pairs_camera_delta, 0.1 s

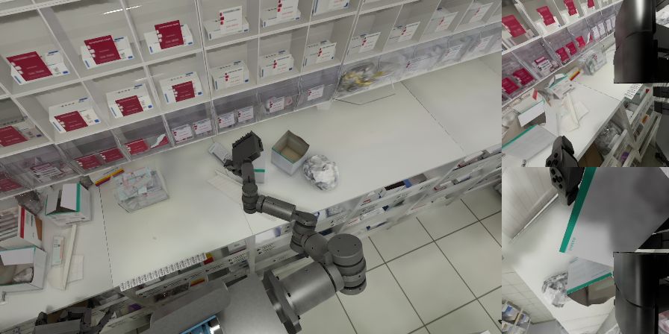R 5 -10 1433, 49 53 69, -49 83 -28, 101, tips -100 -10 162, -172 -135 131, -143 -154 149, -51 -80 42, -35 -101 41. L -644 498 1060, -41 -54 74, 90 -37 24, 168, tips -105 4 160, -204 186 113, -182 211 113, -47 84 41, -29 104 40. Camera 1305, 0 -53 -85

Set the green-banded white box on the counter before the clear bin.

R: position x=-2 y=-7 z=-12 rotation rx=+0.0 ry=-0.1 rz=+0.0 grip=-11 index index_x=+0 index_y=+0 index_z=+0 middle middle_x=+0 middle_y=+0 middle_z=+0 ring ring_x=+0 ring_y=+0 ring_z=+0 little little_x=+0 little_y=+0 little_z=+0 | L: rotation rx=+0.0 ry=+0.0 rz=+0.0 index index_x=+0 index_y=+0 index_z=+1 middle middle_x=+0 middle_y=+0 middle_z=+1 ring ring_x=+0 ring_y=+0 ring_z=+0
